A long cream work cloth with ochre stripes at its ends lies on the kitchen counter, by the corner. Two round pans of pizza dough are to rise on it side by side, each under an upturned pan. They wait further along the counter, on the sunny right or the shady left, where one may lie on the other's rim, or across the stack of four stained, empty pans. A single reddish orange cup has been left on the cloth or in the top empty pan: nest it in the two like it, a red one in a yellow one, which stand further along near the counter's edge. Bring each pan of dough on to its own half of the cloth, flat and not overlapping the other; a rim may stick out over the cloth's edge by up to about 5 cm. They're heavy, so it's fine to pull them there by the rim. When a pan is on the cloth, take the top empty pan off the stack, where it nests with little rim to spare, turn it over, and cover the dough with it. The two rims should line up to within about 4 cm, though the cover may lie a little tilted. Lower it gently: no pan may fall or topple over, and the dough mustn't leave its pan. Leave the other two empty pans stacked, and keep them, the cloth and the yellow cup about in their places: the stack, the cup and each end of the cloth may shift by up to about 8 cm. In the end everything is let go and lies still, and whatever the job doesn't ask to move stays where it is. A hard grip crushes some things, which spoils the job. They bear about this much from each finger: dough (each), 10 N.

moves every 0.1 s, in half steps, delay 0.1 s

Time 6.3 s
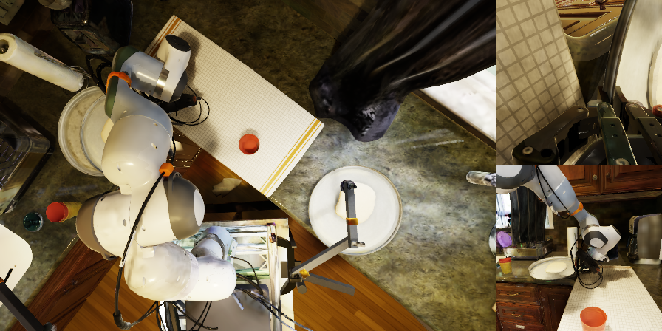C594 R388714300443574463439432459008e442599226

R503502493
R502504496
R501506498
R502506501
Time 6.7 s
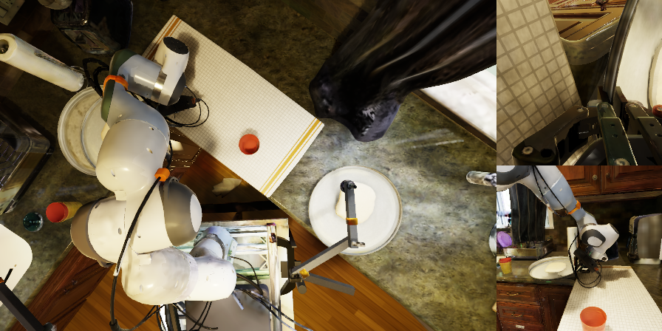C594 R388713299444575464437434459008e441597224

R504492502
R507476503
R508462506
R512448507
R511452505
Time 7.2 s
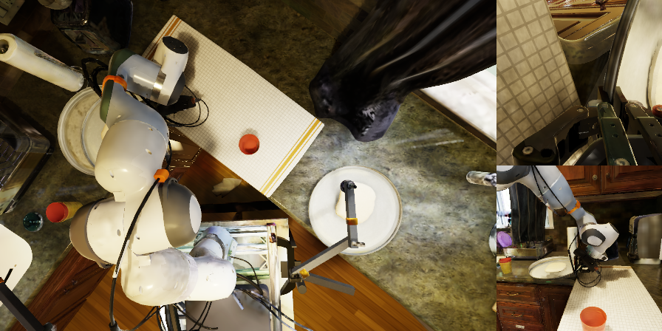C594 R388712300444575465437434459007e441597223

R510460502
R509468499
R507474499
R507478499
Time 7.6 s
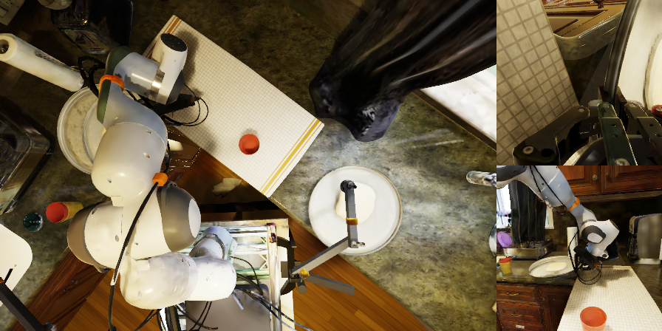C594 R389709300444576466436435460006e441596222

R507478499
R506478500
R504480502
R499484502
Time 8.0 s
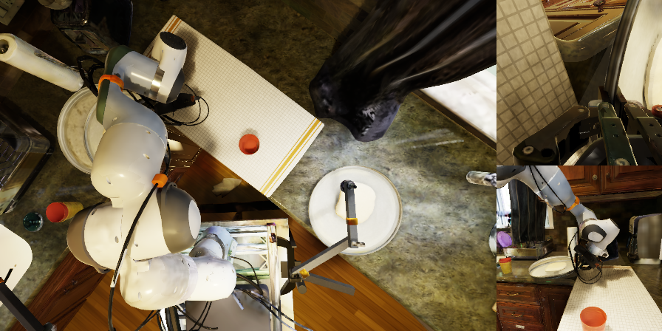C594 R390708300446576464436435459006e441595222

R497490503
R495494502
R495496502
R495498502
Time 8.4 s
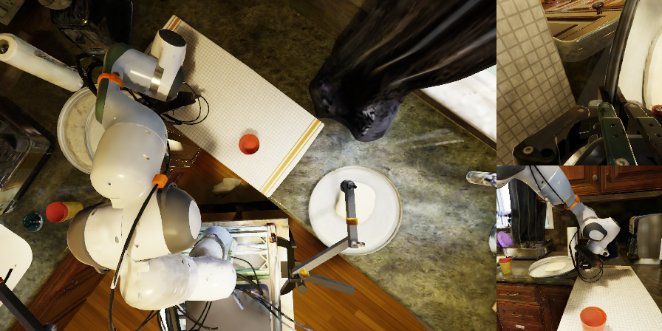C594 R390707300446576464437435458006e441595222

R495498502
R493500501
R493500501
R493500501
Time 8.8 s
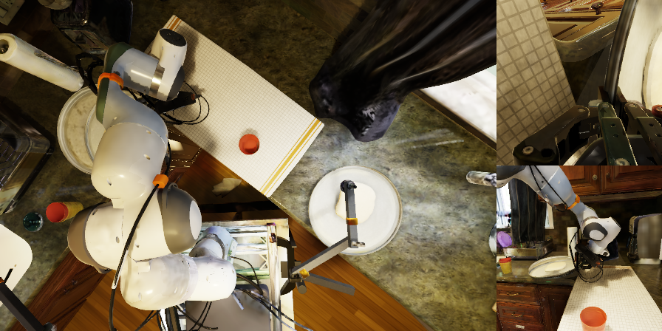C594 R390706300446576463437435458007e442595222

R495500502
R495502502
R497502503
hold
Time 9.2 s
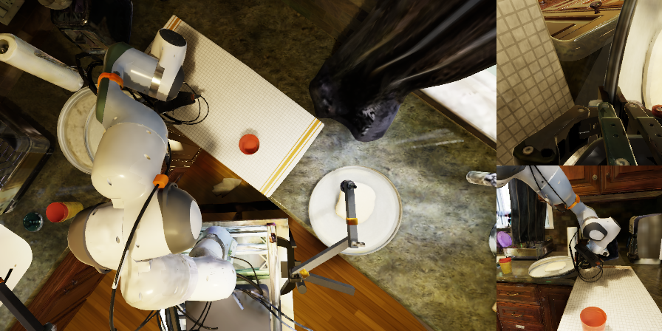C594 R390706300445575463437434459007e442595222

hold
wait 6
R524502521500506500493
R547504537501510498493
R561506547500512500493
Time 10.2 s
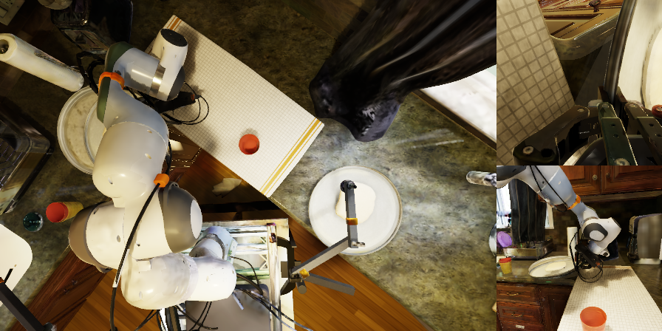C594 R390706301444575464437434460007e442596222

R574506555500514500493
R578508557500514500493
R569508553500514500493
R572508552500514500493
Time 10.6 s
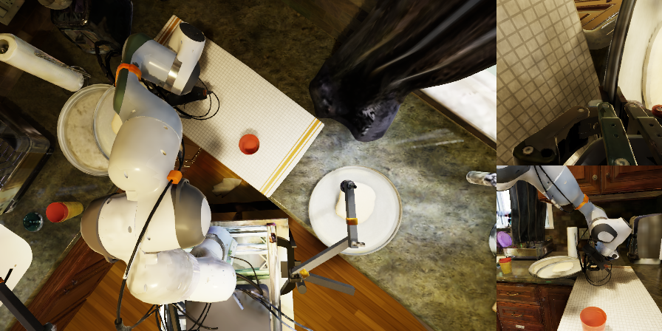C594 R401707309442575469434434465007e446598225

R573508552500514500493
R569510546499512497493
R577512545499512497493
R581514545499512497493
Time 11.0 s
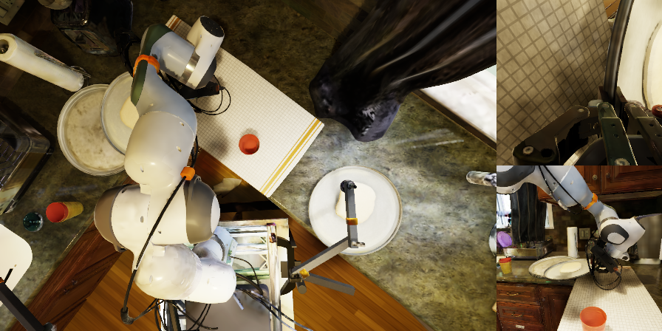C594 R411707316439575474432433469007e449601227

R578514541499510497493
R583514541499512497493
R586514543499512497493
R579514540499510497493
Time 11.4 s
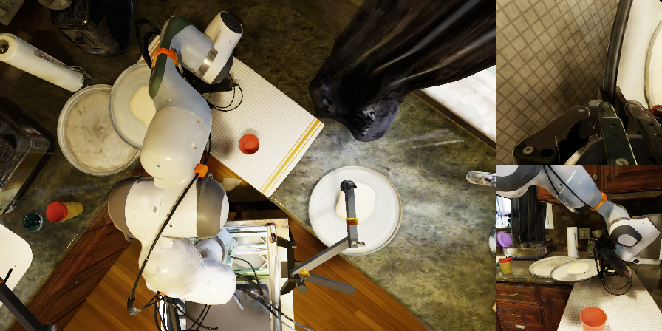C594 R422708322437575477430433473007e453604230

R582516543499512497493
R582518547499514497493
R574518546499514497493
R573520552497518497493
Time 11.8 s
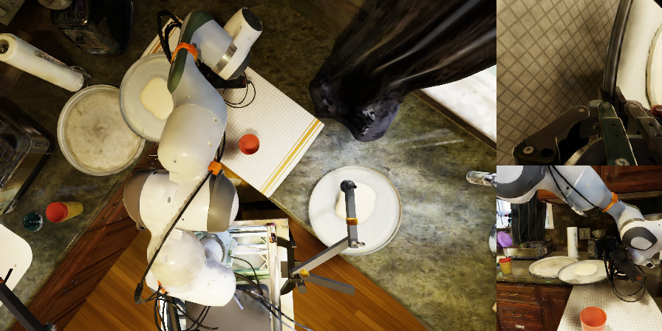C594 R434709327436575482429433478006e458608233

R573522559497520497493
R567522558497520497493
R562522559499520497494
R554522553499518497494
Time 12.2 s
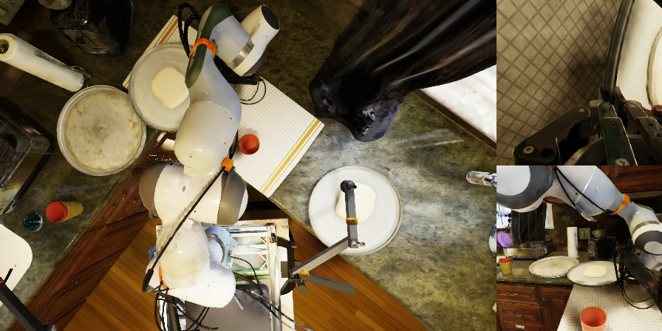C594 R445711335435575487427434485006e462614236

R543518548498516499493
R534514543498514499493
R530510537498512499493
R522508525499508497493
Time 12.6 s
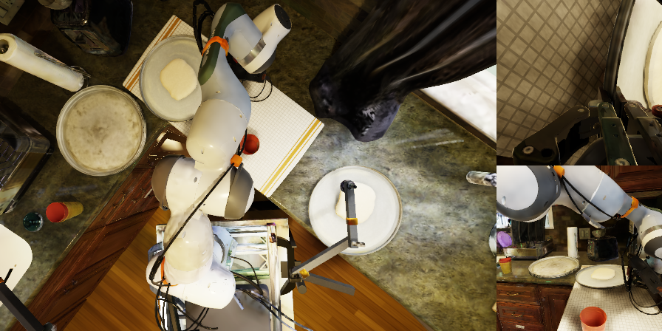C594 R451713341434574492426433491006e465619238

R518512519499506497493
R515514515
R515516515499506497493
R515520515499506497493
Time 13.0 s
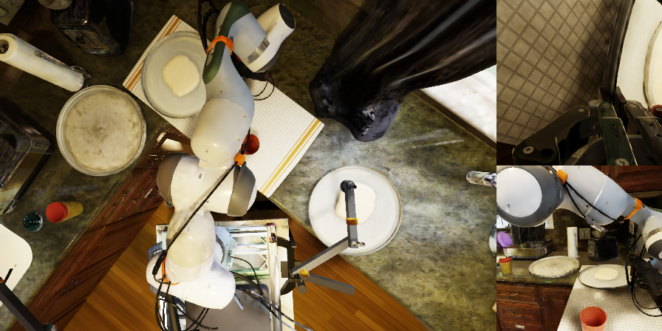C594 R453714343433574494426433492006e466622239

R517522516499506497493
R516518513500506496493
R512516512500504496493
R511512509498504495493
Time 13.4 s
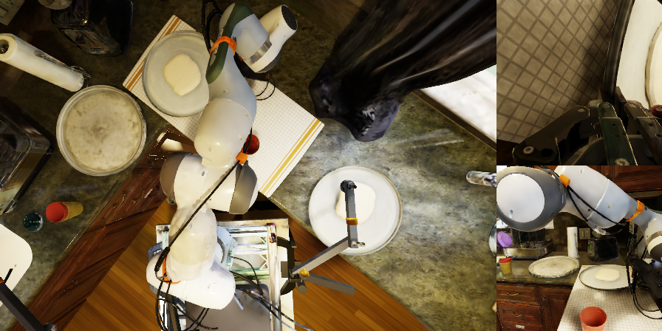C594 R454716344433574495427432494006e466624240

R510510508498504495493
R510512506
R508510506500502496514
R507510505500502496505
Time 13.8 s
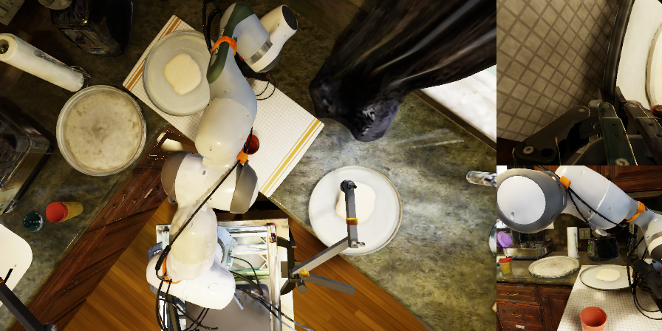C594 R455716345433574495426433494006e467625240

R507508505500502496505
R505508504
R501510503
R497510501
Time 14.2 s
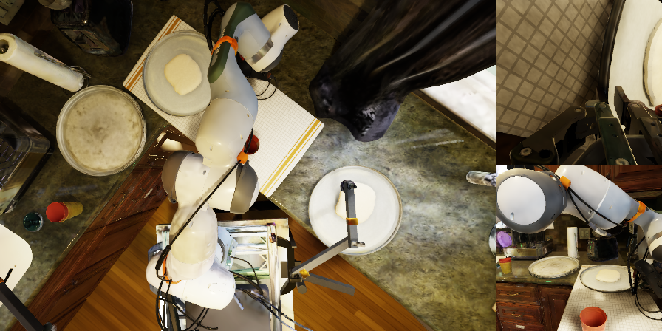C594 R456716345433574496426433495011e467625240

R496510500
R497506501
R497504501
hold
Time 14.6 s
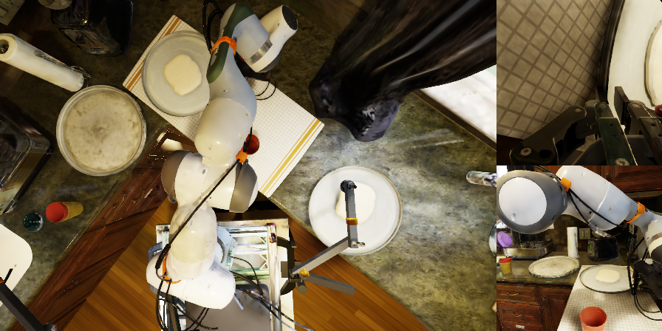C594 R455717345434575496425434495011e466625241

hold
R503500497
R503500497
hold
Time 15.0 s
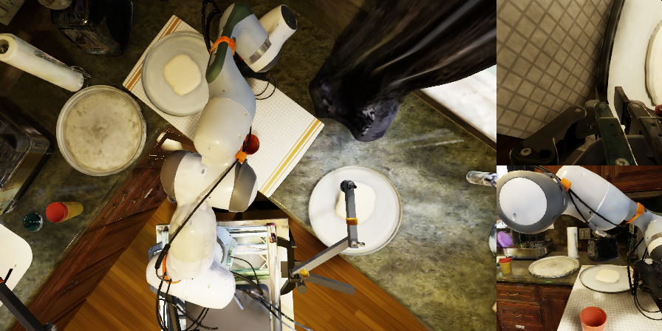C594 R455718345434575496425434495011e466625241

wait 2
R509490499
R519480501
R535458504500498500509
R548440505499498502509
R562422496499496497517
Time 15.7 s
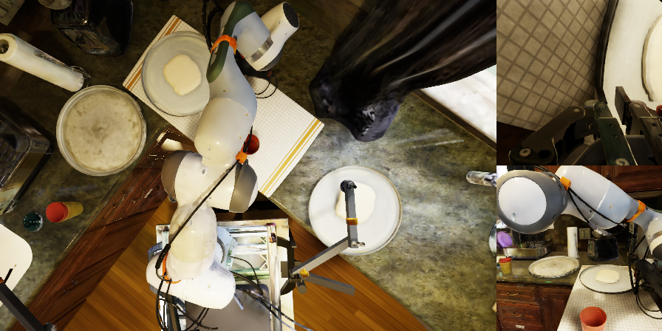C594 R457714347434575497425434495017e467625241

R574416488500494494510
R571434460502486484511
R561452437505478478500
R550468417509472473500
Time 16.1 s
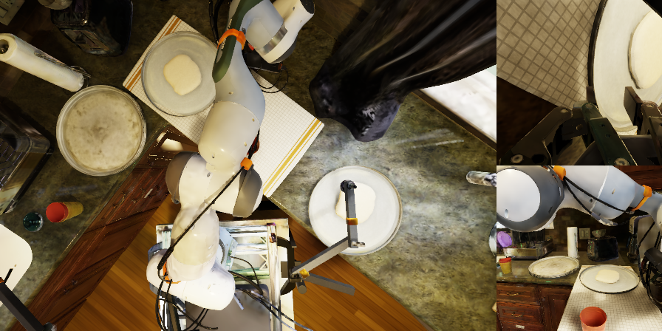C594 R466703346437578497423437492031e469623239

R542478400512468470500
R539484391515466469500
R537486385519466469500
R535486380521466472506
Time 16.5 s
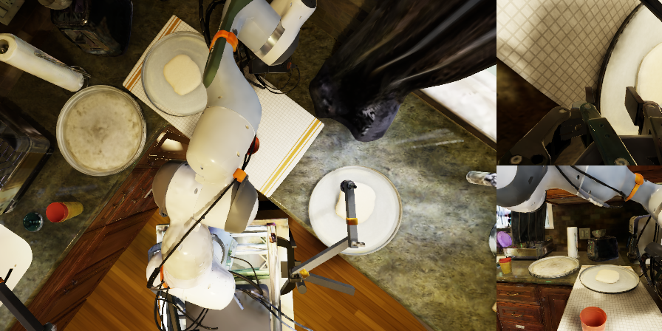C594 R473698338449586494417449478033e467612233

R535486376522466474506
R534486373524466480507
R532488372525466482500
R530490372528464486500
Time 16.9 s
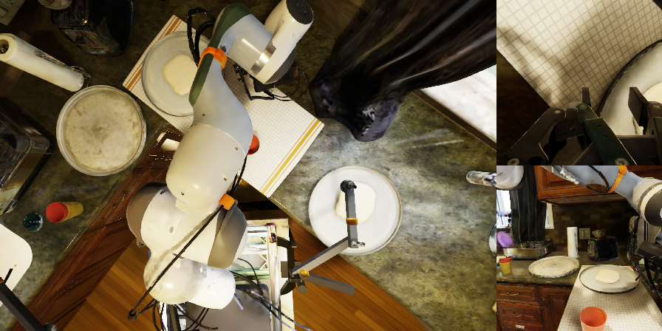C594 R479695326459591498416462461040e463598221

R530490372529464488500
R529492373529464493500
R529492373528466496500
R528492375530466502500
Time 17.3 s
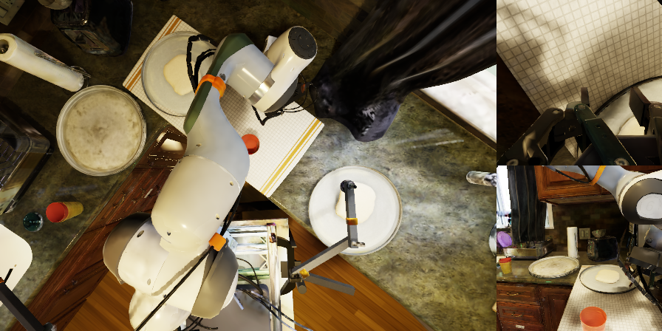C594 R484693312463593504422472444041e460588208

R524492380530468506500
R523492384530468511500
R521492387530468512500
R518492395529470514500
